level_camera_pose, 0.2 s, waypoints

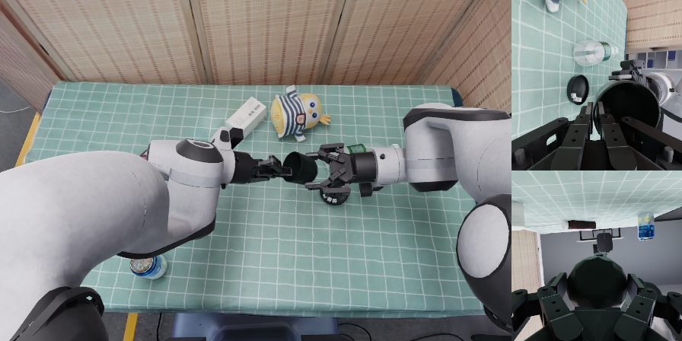R 125 706 292, -99 15 -1, -1 -10 -100, 69. L 63 712 291, 86 50 11, 50 -87 3, 5. Camera 865, -1 92 38, 100 1 0
R531677323401515499499490400069 L516678323586550511550413503005

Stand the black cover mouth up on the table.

R530676323401515499499490400029 L517678323586550511550413503000
